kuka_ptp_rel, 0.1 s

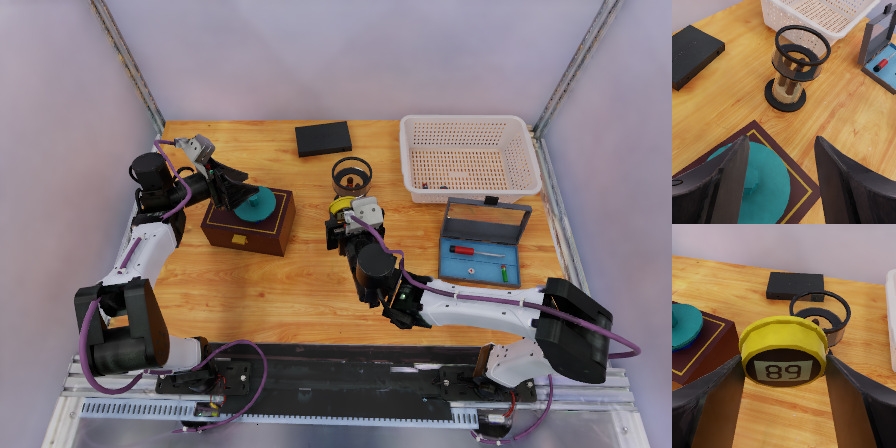R joints 67 81 45 36 52 -1, 278 0 258, 97 26 0, 26 -97 0, 58. L joints 10 79 48 16 65 1, 368 214 239, 56 -82 -11, -79 -57 21, 49. Camera -167 0 976, 50 3 -86, 2 -100 -2

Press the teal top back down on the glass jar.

R: GRIP(17.1)
L: PTP_REL {A1 0.73, A2 0.54, A3 -1.75, A4 2.62, A5 0.27, A6 0.85}
L: GRIP(48.2)
